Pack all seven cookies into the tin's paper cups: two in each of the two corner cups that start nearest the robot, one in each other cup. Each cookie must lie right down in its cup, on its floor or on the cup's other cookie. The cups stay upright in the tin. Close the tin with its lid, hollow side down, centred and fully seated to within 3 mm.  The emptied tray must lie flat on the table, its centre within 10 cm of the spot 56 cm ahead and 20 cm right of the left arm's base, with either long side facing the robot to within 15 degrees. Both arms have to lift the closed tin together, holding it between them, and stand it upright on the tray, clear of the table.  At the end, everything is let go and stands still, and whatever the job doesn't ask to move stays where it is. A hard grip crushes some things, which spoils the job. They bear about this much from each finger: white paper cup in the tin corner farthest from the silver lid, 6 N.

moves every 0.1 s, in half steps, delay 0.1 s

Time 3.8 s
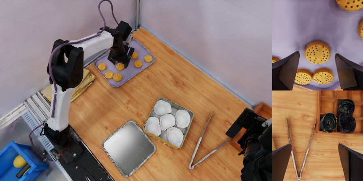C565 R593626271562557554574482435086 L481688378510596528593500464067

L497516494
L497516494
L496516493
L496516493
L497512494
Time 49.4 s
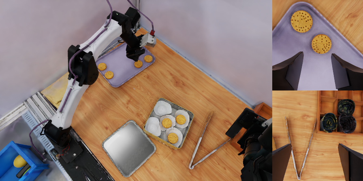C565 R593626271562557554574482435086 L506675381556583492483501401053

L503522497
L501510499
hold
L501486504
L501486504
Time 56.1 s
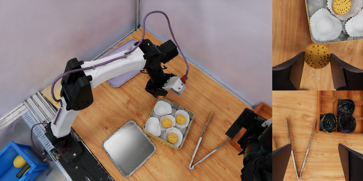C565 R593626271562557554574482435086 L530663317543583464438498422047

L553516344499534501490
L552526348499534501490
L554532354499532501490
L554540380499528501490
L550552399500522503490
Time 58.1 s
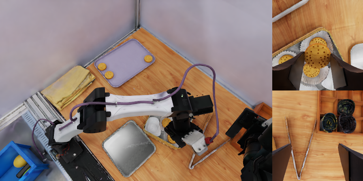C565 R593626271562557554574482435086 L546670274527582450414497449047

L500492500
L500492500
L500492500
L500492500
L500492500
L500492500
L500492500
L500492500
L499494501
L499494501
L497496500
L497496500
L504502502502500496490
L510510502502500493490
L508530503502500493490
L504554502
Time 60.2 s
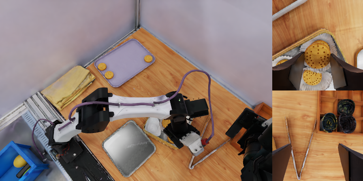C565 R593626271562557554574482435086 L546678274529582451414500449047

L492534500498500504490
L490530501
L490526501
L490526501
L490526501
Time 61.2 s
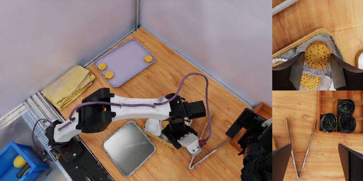C565 R593626271562557554574482435086 L545681274528582450414499449047

L500508500
L499508499
L499508499
L499508499
L499508499
L499508499
L499506499
L499506499
L499504499
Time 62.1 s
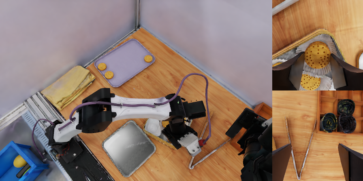C565 R593626271562557554574482435086 L546682274528582450414499449047

hold
hold
hold
L500498500500500500514
L499498499500500500506
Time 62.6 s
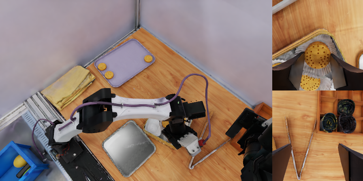C565 R593626271562557554574482435086 L545682274528582450414498449047

L500470500
L500440500500500497500
L494398506502498496500
L493360510503496494500
L461376551503478497500
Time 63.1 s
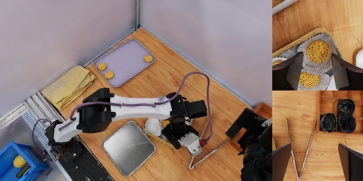C565 R593626271562557554574482435086 L545678274527583450414497449053

L429402590504460499500
L390444628506444506500
L382470649508436509500
L392488650511434509500
L396500646511436509500
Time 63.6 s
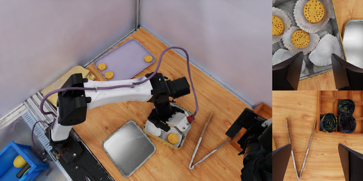C565 R593626271562557554574482435086 L528669291533584457429491430053

L393500643512436510500
L392494645514436509500
L391486646517436506500
L389486645518438507500
L386490645518438510500
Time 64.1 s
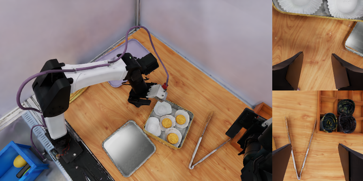C565 R593626271562557554574482435086 L506673317539588472464487408053

L384492644517438512500
L381498642515438513500
L378498642515438516500
L377500640514438517500
L377506640512438519500
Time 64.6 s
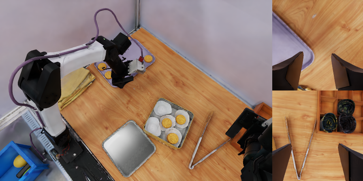C565 R593626271562557554574482435086 L484675343540591491503489401053

L382508643512438519500
L386510645512440519500
L401504628511448517500
L414500613511454514500
L439494583510466513500
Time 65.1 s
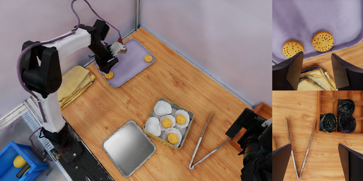C565 R593626271562557554574482435086 L463679367533594506539492408053

L455492557508476512500
L474488536507484510500
L483486522505490509500
L488486517505492509500
L490486515505494509500
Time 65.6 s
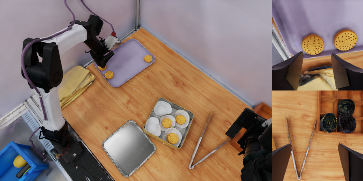C565 R593626271562557554574482435086 L457680374530595511549495413053

L490488515505494509500
L488488514505494509500
L490488512506496506500
L493494507
L494496503
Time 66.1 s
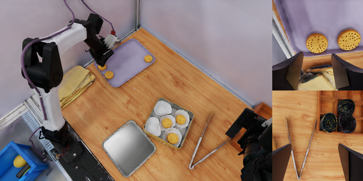C565 R593626271562557554574482435086 L456679376527595513550498414053

hold
hold
L503496500
L503496500
L503496500
hold
L501496501
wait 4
L504506507503486497511
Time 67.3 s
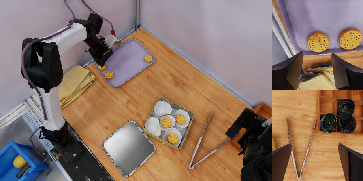C565 R593626271562557554574482435086 L455679376526596514551499414053

L504514516506472497511
L504534516506466497509
L500554511504464499500
L494566497499474501500
L493564490497486503500
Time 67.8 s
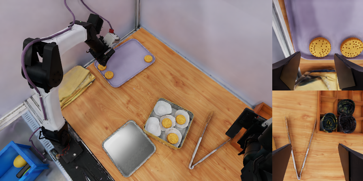C565 R593626271562557554574482435086 L456681378525595519562499422063

L495554491497494503500
L493550487496498504500
L495542489494498506500
L493540487494498506500
L492536488494498506500
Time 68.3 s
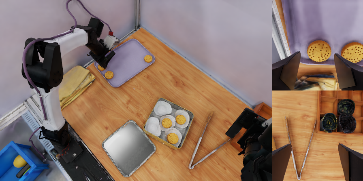C565 R593626271562557554574482435086 L456685378525595520565499424063

L495534489496498504500
L495534489496498504500
L495534489496498504500
L495530489496500504500
L496520493
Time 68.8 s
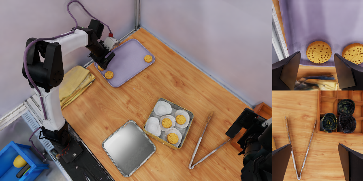C565 R593626271562557554574482435086 L455688377524595519565499424063

L499506499
hold
L503496500
L503498500
hold
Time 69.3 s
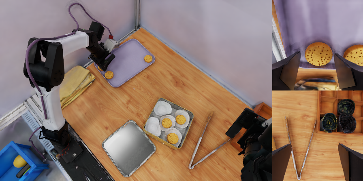C565 R593626271562557554574482435086 L455690376523596519566499425063

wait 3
L500498500500500500475
L500498500500500500475
L500498500500500500482
L500498500500500500492
L500498500500500500492
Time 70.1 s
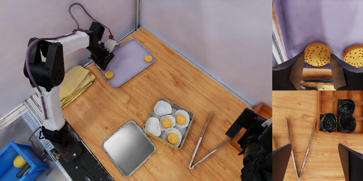C565 R593626271562557554574482435086 L455690376523596519565499424047

L500498500500500500492
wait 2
L500462500
L500428500503500500490
L499386493500500500490
L499352490501502499490
L522352454501516499490
L543370415499528499490
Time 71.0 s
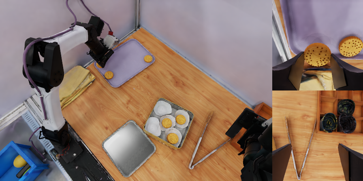C565 R593626271562557554574482435086 L455680376522596516565498424047

L573416380496544498490
L595454371496552498490
L598486362493554498490
L598496365492554497490
L596488366493554496490
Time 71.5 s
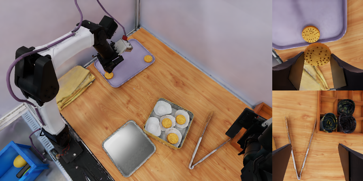C565 R593626271562557554574482435086 L471668355525596509542498409047

L596476366496552493490
L596468364496554493490
L595468359493554493490
L594472361493554493490
L592478362492552494490
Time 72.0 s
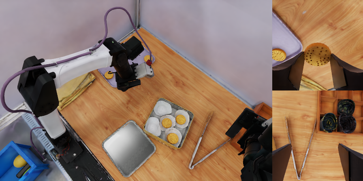C565 R593626271562557554574482435086 L491667330526597497507495400047

L595480365493554493490
L602484369493554493490
L605498375492554494490
L599514378492552497490
L582522394492544500490
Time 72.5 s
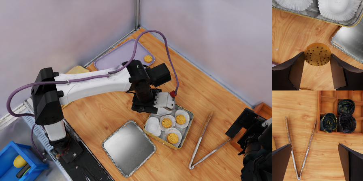C565 R593626271562557554574482435086 L511666303525596486471494405047

L569518410492538500490
L551508440493526498490
L538504461494518497490
L519498479494510497490
L512494489494506497490
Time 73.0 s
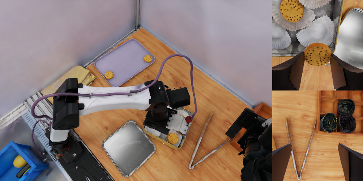C565 R593626271562557554574482435086 L521670289520596480452492412047

L510492493494504497490
L510492493494504497490
L510492493494504497490
L509492495494504497490
L506496494496502498490
L502498496
